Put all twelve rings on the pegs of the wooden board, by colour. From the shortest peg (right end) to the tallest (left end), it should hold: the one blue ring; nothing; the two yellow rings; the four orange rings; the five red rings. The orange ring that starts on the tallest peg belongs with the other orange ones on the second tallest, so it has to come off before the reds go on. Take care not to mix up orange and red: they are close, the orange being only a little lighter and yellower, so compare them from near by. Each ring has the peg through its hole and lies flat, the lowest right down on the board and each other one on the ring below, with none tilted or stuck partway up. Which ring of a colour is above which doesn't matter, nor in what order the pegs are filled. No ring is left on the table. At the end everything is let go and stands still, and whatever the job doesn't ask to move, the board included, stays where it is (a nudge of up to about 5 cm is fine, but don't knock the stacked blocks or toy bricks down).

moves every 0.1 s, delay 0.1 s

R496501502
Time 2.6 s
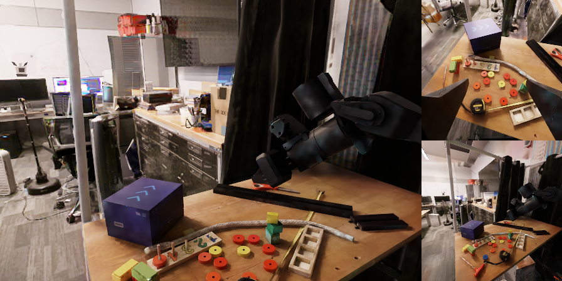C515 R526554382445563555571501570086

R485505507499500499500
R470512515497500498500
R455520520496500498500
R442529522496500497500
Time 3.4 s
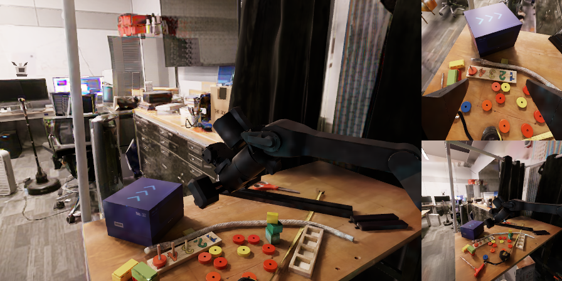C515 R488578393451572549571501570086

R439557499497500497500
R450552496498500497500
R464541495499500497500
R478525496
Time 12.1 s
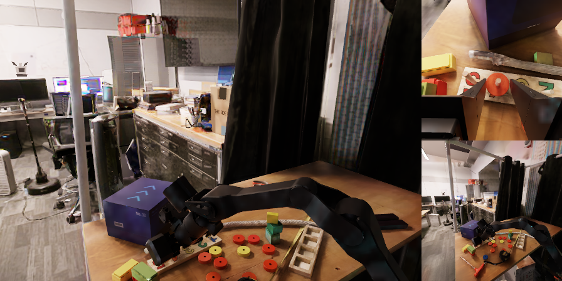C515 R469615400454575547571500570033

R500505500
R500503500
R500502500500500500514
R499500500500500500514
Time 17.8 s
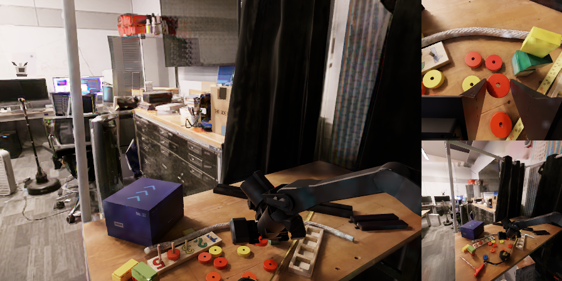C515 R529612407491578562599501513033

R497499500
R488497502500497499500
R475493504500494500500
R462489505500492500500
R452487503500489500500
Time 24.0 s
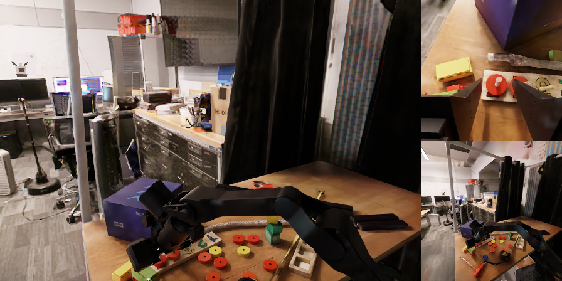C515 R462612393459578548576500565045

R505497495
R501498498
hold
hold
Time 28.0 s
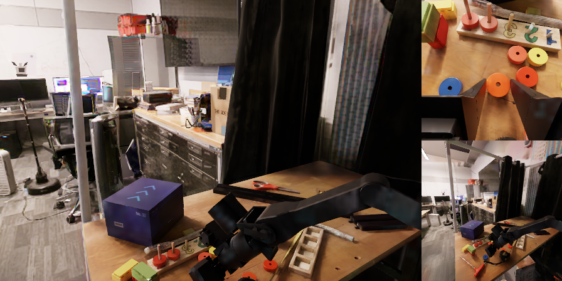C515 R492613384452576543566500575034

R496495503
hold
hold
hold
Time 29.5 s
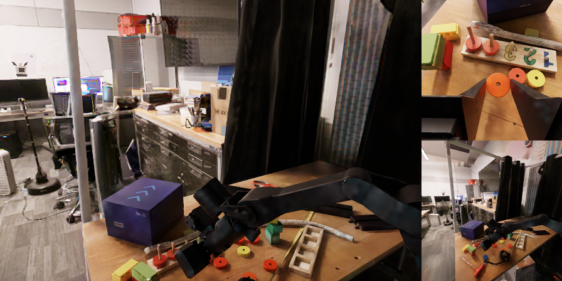C515 R484609390453577544568500574034

R470488522
R472490520500503500500
R477492518
R483494514500502500500
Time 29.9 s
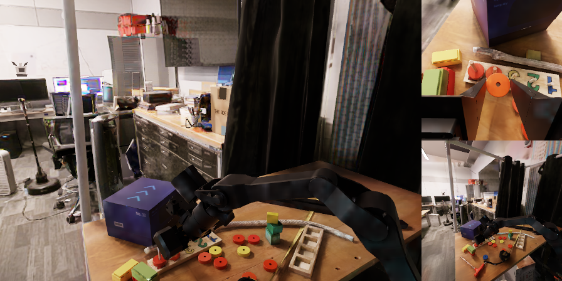C515 R472605398454576545570500571034

R490497508
R495499503
hold
hold
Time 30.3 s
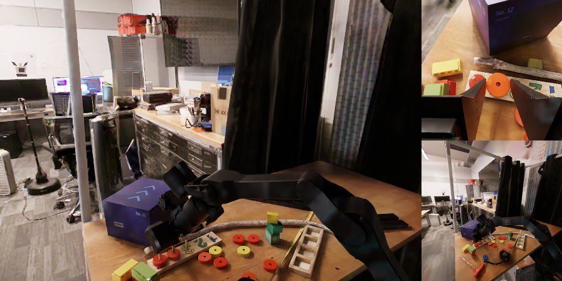C515 R469605399454577545571500571034

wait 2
R500501501
R498502501
R497503502
R498502502
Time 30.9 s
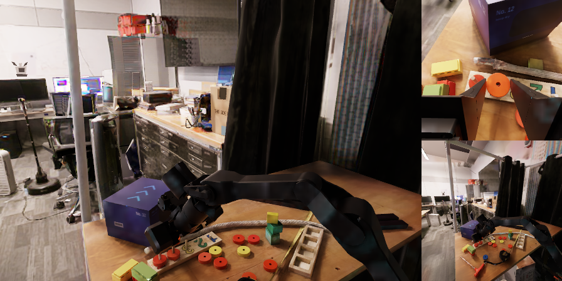C515 R469606400454577545571500571034

R499503501
R500504501
R500505501
R500505501
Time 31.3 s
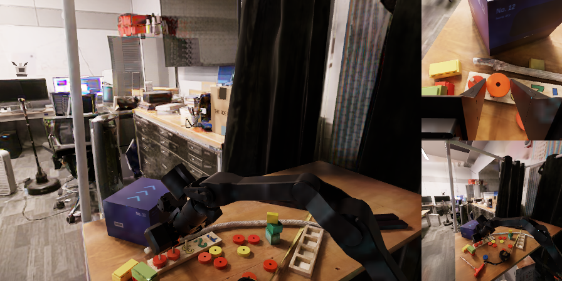C515 R469607400454576545571500571034

R500505500
R500505500
R500504500
R500502500
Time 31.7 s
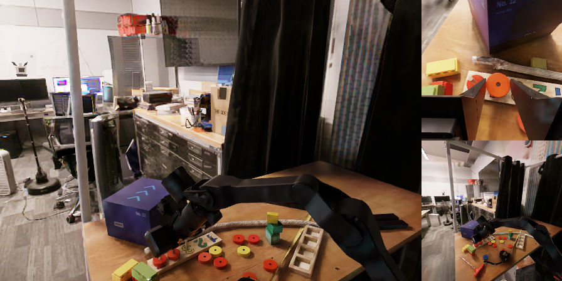C515 R469608400454577545571500571034

hold
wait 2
R500505500
R500509500
R500509500
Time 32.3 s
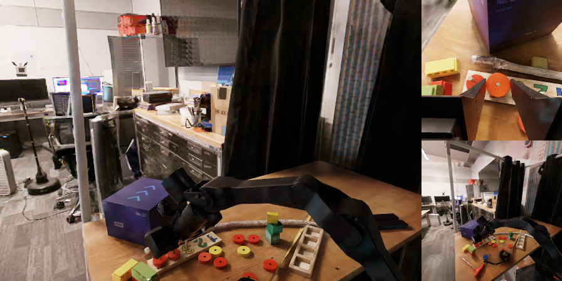C515 R469610400454577545571500571034

R500507500
R500507500
R500507500
R500505500
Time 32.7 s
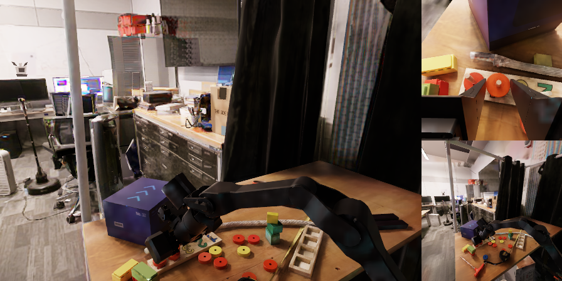C515 R469613400454577545571500571034

R500504500
R500503500
R500503500500500500514
R500501500500500500514
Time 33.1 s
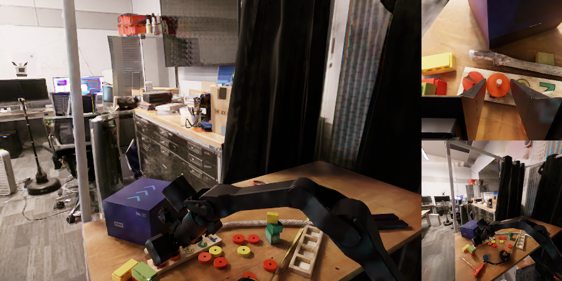C515 R469614400454577545571500571037

R500501500500500500509
hold
hold
hold
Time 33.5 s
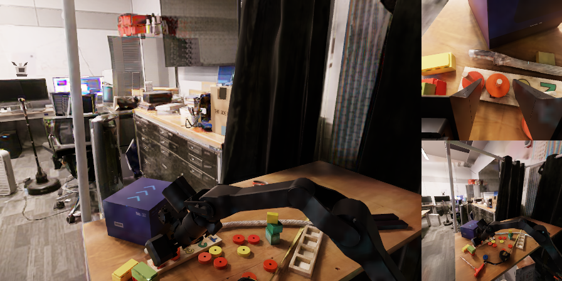C515 R469614400454577545571500571045

hold
R502496498
R503492497
R506490494
R508491492
R505495494
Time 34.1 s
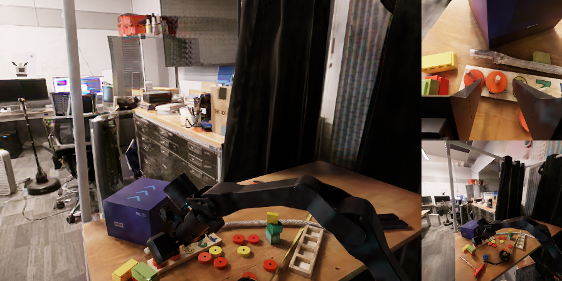C515 R471611398455577545571500571045

R501497498
hold
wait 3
R503500500
R512500501
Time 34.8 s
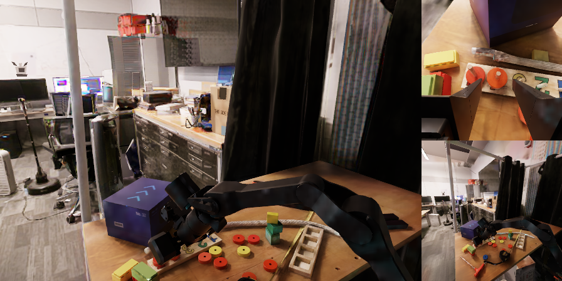C515 R471611398454577546571500571045

R523502501500502500500
R532504500
R538505498500502500500
R542507496500502500500
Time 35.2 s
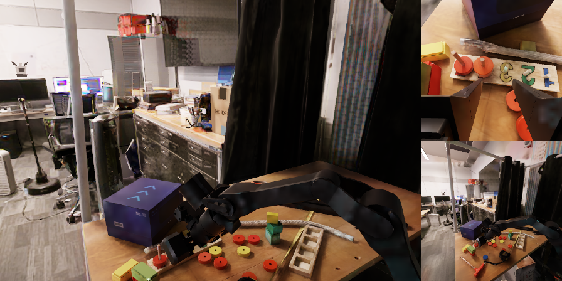C515 R483612398456577547573500569045

R541509493500502500500
R538510492500502500500
R530508493
R518504495
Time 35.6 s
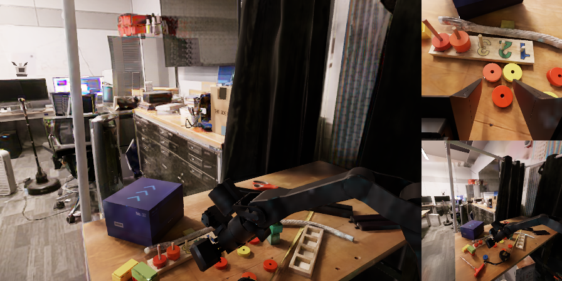C515 R499615396457576548575500566045

R507501498
hold
hold
hold
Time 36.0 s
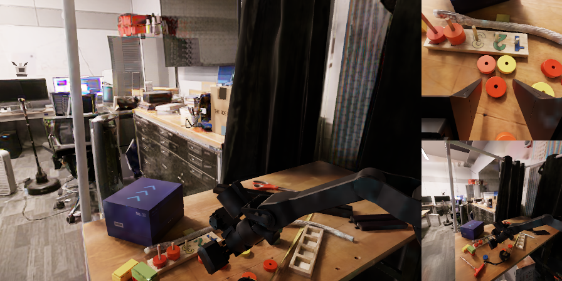C515 R500615395457576548575500566045

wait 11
R500506499
R500511499
R501508500
R500507500
R500507500
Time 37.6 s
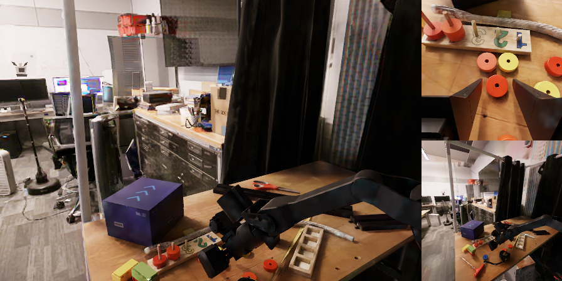C515 R500618395457576548575500567045

R501508500
R501506500
R500503500500500500483
R500502500500501499483
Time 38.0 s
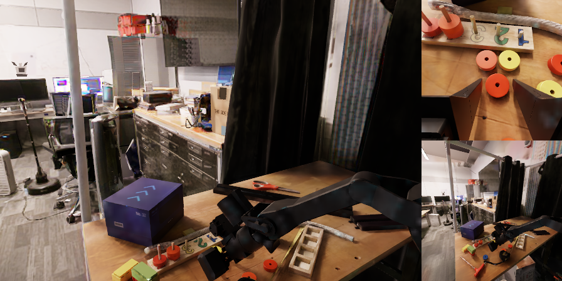C515 R500620395457576548575500567036

R500501500500500499493
R500501500500500500494
R501501500500500500494
R501501499500500500495
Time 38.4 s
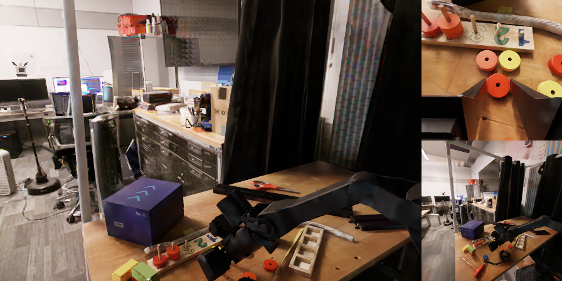C515 R500620395457576549575500566034

R501496500500500500505
R500492500
R494481500
R488473500
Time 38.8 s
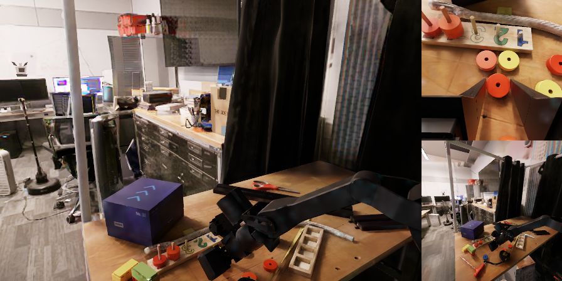C515 R500617395457577548575500567034

R491481499
R498493500
hold
hold
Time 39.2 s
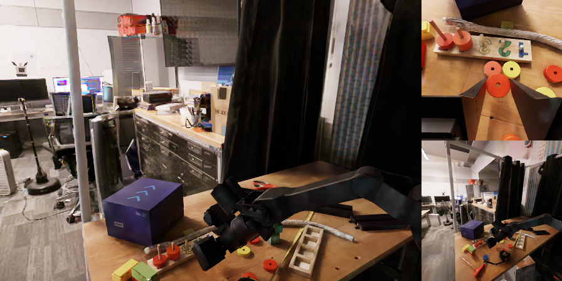C515 R497612395457576548574500567034

hold
R498498501
R492497502
R483493504
R476490505
R471488505
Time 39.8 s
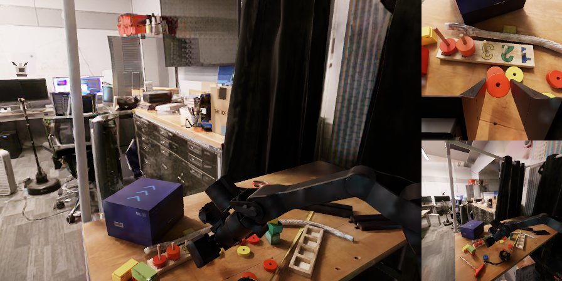C515 R492610396457576548574500567034

R468487504
R465487503500501500500
R464488501
R465489499
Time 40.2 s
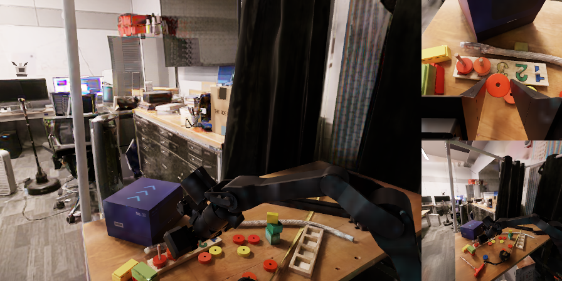C515 R478606397457576549575500566034

R468490497
R471492496
R475494495
R480495495500501500500
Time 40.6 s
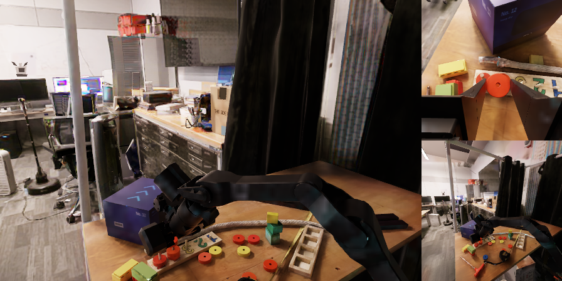C515 R466603395458576548575500566034

R485496495
R491499498
R496499499
hold
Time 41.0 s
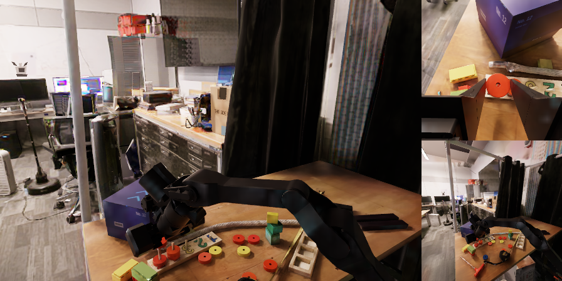C515 R462602393458577549575500566034

hold
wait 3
R499500502
R498501502
R497502502
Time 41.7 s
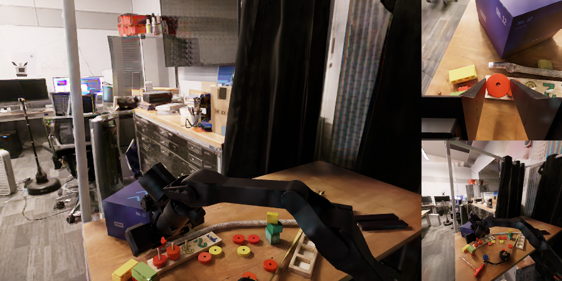C515 R461602394458576549576500565034

R498503501
R499504501
R500504500
R500505500
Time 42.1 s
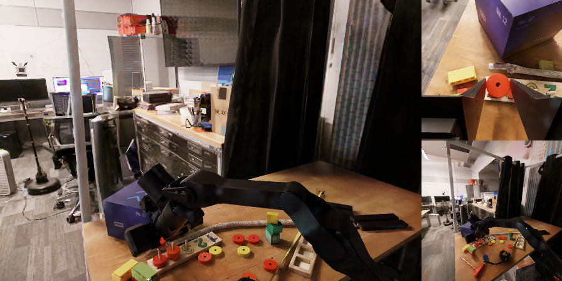C515 R461603394458576549576500565034

R500505500
R500505500
R500505500
R500503500
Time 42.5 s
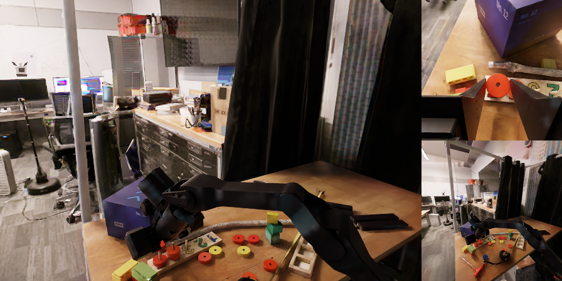C515 R461606394458577549576499565034

hold
hold
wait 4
R500505500
R500510500
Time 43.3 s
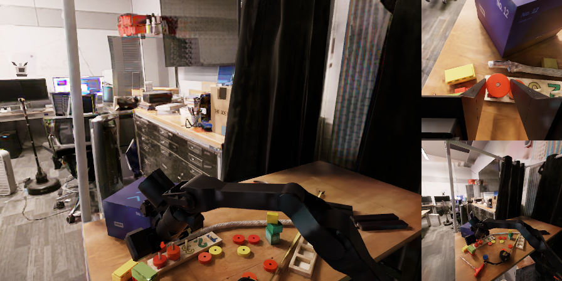C515 R461606394458576549576500565034

R500509500
R500508500
R500509501
R500510501
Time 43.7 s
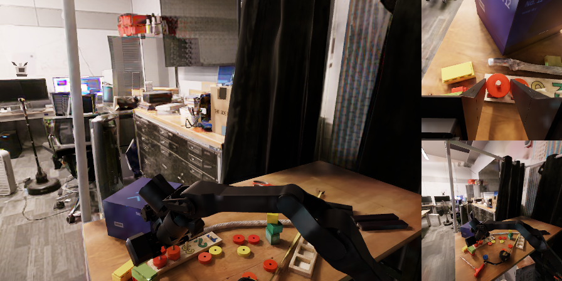C515 R461610394458577549576500565034

R499507500
R500506500
R500504499500500500514
R500502500500500500514
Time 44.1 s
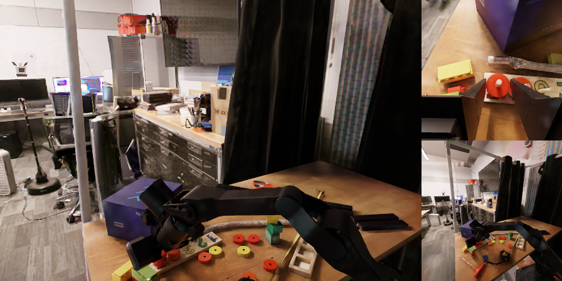C515 R461612394458577549576500565038

R500500500500500500509
hold
hold
hold
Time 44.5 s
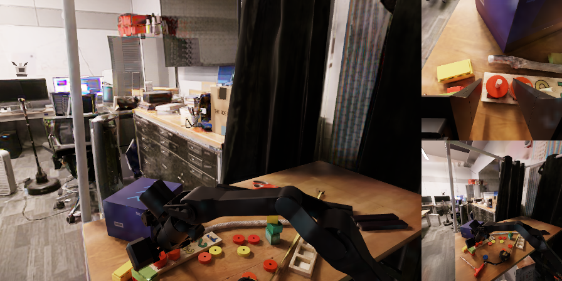C515 R461612394458576549576500565045

hold
R501496498
R503493496
R509488490
R513486484
R509491489
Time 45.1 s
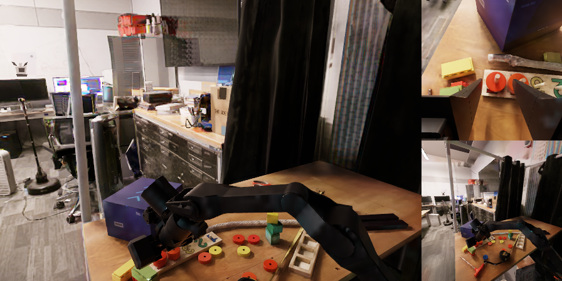C515 R464607390458576549575500566045

R503497497
hold
hold
hold
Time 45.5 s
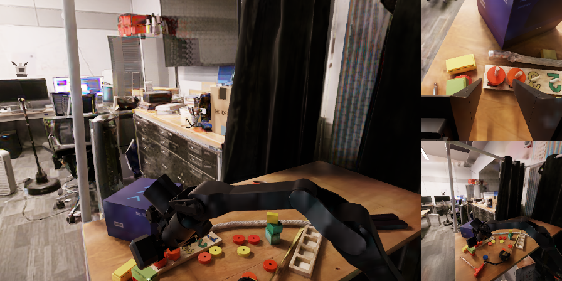C515 R465607390458577549576500565045

hold
R502502497498502500500
R507506487495504499500
R515511476492509497500
R522514466490512496500
R527516462490514495500
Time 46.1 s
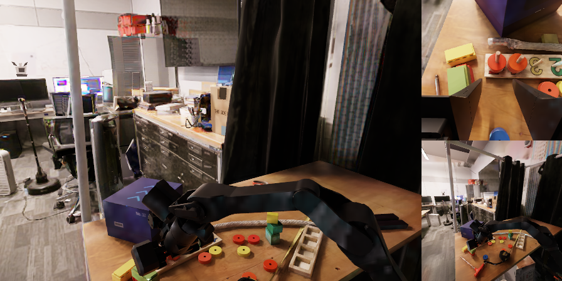C515 R470611381466582546582502557045

R530515463491515494500
R530512467493515494500
R525508475495512496500
R516505485497507498500
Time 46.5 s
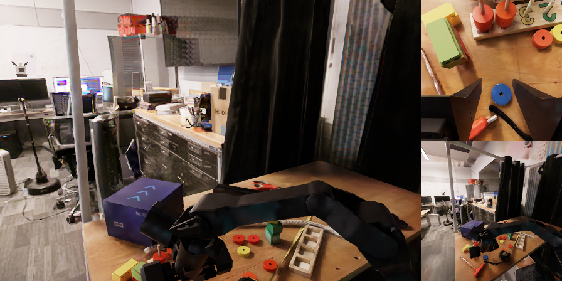C515 R482615368481589542592501539045

R507501494499503499500
hold
hold
hold
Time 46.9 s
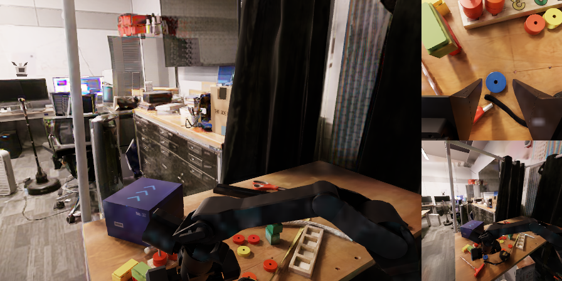C515 R484616367484589542593500537045

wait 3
R499505500
R498509500
R499511500
R500511500
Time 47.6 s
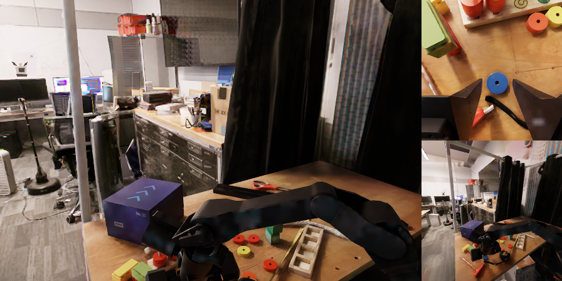C515 R483618367483589542593500537045

R500508500
R500506500
R500502500500500500482
R501501500500500500482
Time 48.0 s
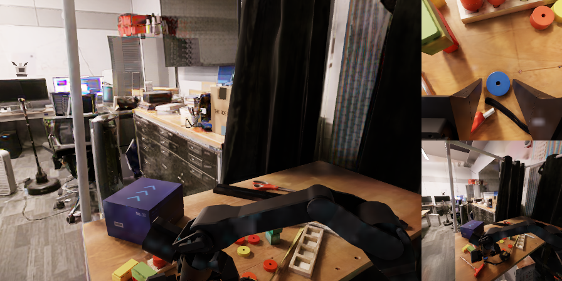C515 R483620367483589542593500537034

R501502500500500499493
R501501500500500500495
R500500500500500500495
R500501500500500500495
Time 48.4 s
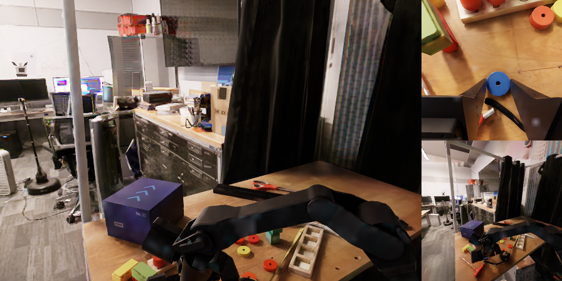C515 R483620367483589543593500537033

R500496500500500500505
R501491500
R503477512
R506465524
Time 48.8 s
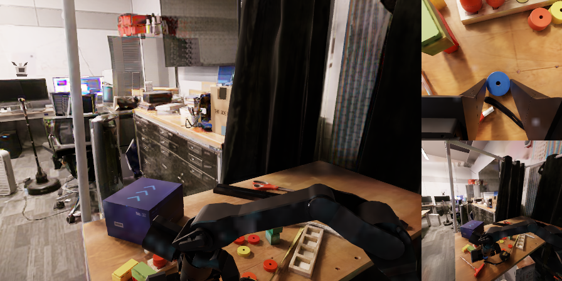C515 R484615370484589542593500536033

R509464533
R509469534
R505483521
R502495507
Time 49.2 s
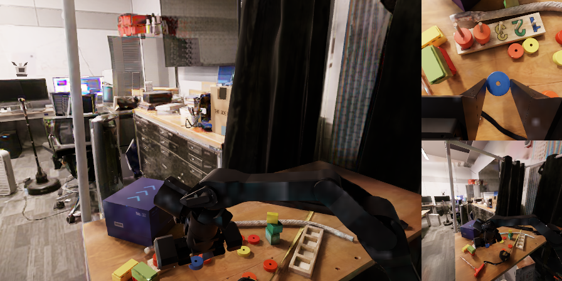C515 R487605381483589543593500536033

hold
hold
hold
hold
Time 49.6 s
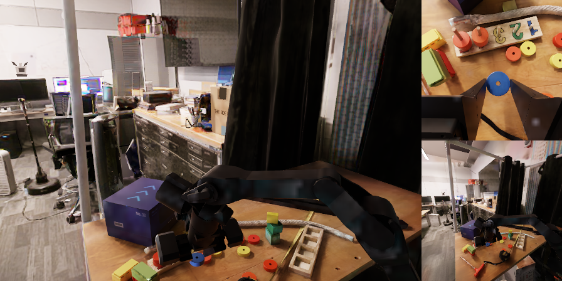C515 R487605380483589542593500537033

hold
R500501503500499499500
R501503515499496499500
R502507529499492499500
R505509541499489499500
R508511549499488499500
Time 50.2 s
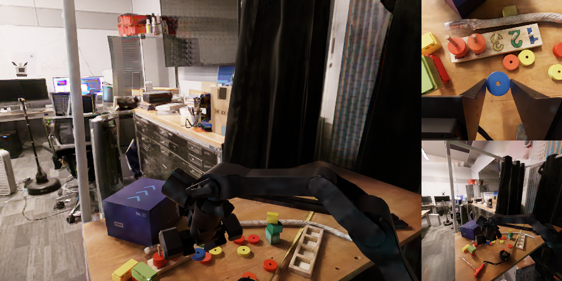C515 R487608390481590539589499545033

R511510553500487501500
R514510553501486501500
R515508547502487501500
R514506538503490501500
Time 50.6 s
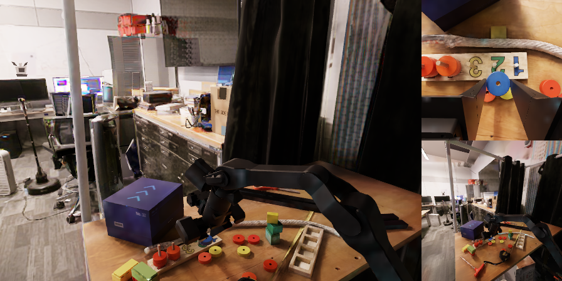C515 R493612411473590535579500561033

R508503522502494501500
R503501509
hold
hold
